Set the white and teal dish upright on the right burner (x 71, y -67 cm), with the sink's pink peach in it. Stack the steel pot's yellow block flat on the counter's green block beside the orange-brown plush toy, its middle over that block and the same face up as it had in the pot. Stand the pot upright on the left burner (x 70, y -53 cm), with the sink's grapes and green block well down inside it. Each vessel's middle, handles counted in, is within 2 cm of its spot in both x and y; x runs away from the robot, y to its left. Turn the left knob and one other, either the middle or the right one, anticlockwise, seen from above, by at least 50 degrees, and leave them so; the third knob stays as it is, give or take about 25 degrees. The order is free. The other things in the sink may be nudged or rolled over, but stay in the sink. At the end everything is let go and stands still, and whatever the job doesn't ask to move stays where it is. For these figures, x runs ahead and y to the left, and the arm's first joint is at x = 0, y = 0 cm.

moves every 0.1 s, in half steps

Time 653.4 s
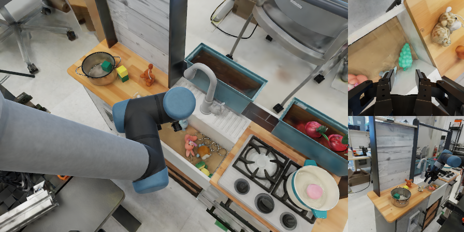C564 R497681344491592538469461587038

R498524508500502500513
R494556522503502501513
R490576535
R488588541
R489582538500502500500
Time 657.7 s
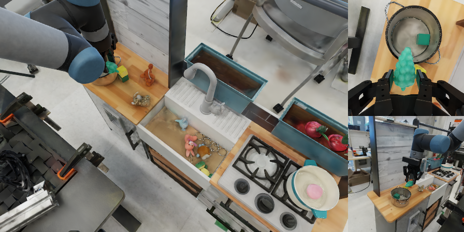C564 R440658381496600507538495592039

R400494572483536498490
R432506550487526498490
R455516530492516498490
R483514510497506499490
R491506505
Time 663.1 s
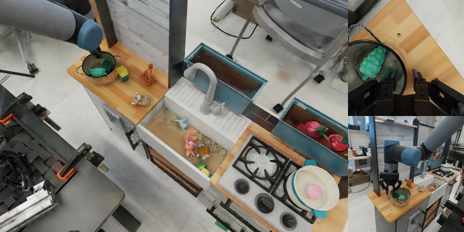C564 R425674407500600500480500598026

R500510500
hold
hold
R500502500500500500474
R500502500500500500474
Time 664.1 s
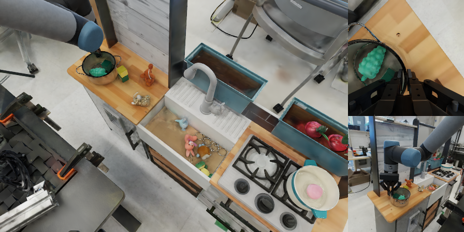C564 R425675407500600500480500598008

R499470498
R499438489
R500416479
R508410449
R518418426
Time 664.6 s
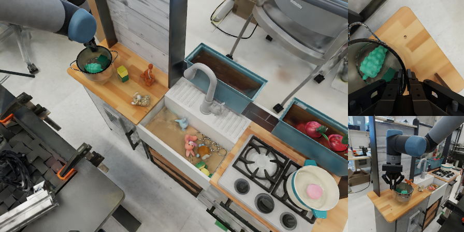C564 R425662401499600500480500598007

R551434398
R579442392
R609458391
R618468400
R627480408
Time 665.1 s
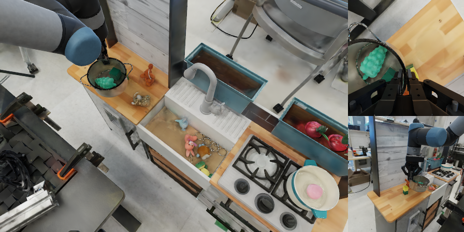C564 R444653378499600500480500598007

R629484412
R630488413501502497493
R633490414
R633494414
R634496416
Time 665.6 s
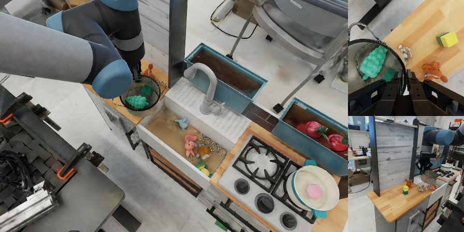C564 R474652359500600500481500598007

R631498415500502500493
R633498414
R632498412
R633498414
R632500417
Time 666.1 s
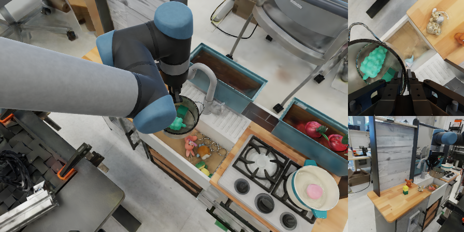C564 R500652341500600500481500598007

R634502420500502500493
R638504423
R640506426
R641508433
R641510437
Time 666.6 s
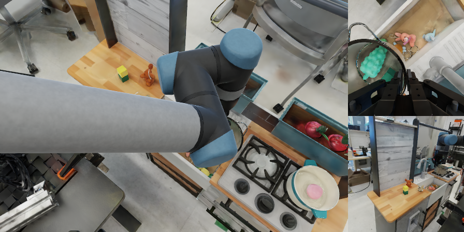C564 R534653323500600500482500598007

R646512446
R648514449
R640518459
R631522464
R590526477
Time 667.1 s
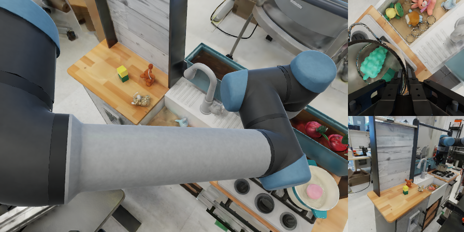C564 R563656315500600500482500598007

R556530485
R518520495
R509508495
hold
hold
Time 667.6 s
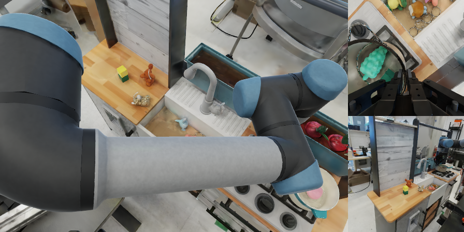C564 R569660313500600500482500598007

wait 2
R500508500
R500520500
R500526500
R500528500
R500524500
R500524500
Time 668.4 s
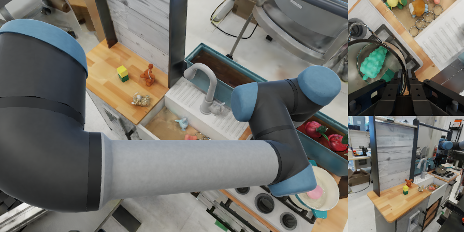C564 R570665313500600500482500598007

R500514500
R500508500
R497506499
R497506499
R497506499
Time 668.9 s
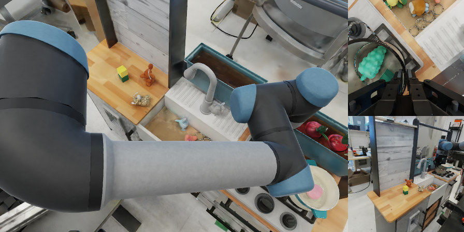C564 R570666313500600500482500598008

hold
hold
R500502500501502502518
R500502500501502502518
R500502500500502500518
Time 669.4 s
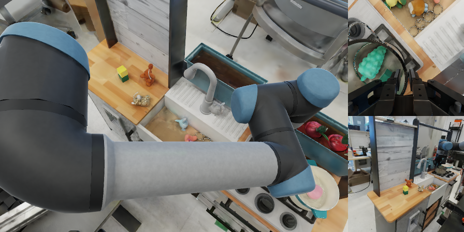C564 R570666313500600500483499599017

R499500498500500500509
R500482500
R501460502
R500436500
R501420497
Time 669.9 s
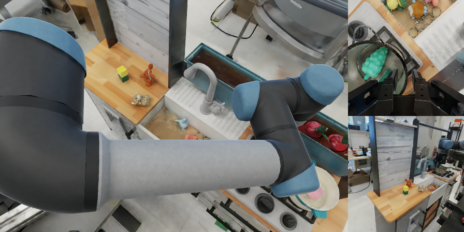C564 R569661313499600500483499599026

R489440485
R480470472
R467478457
R464462452
R469450458
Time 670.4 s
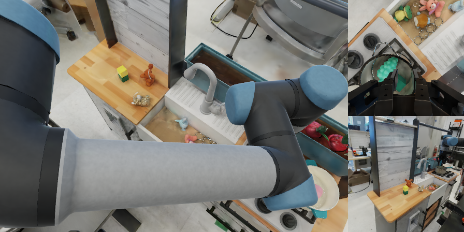C564 R563656306499600500483499599026

R481448470
R494462485
R499476494
R504488500
R504488500
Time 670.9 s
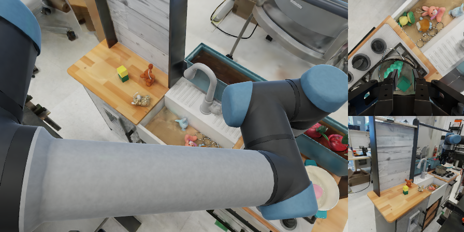C564 R560651302499600500483499599026

R504488500
R502492499
R502496499
hold
hold
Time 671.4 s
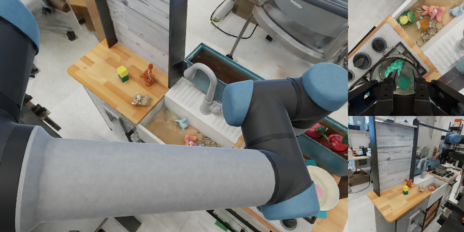C564 R561650302500600500483499599026

hold
hold
hold
hold
hold
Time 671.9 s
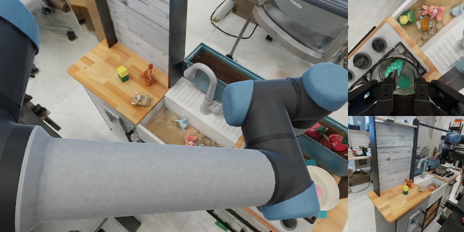C564 R561650302500600501483499599026

hold
hold
hold
hold
hold
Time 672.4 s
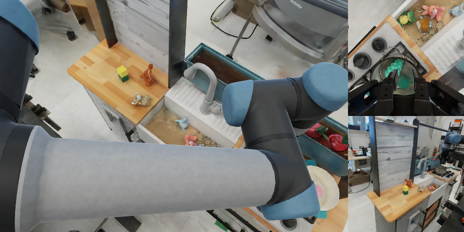C564 R561650302500600501483499599026

done
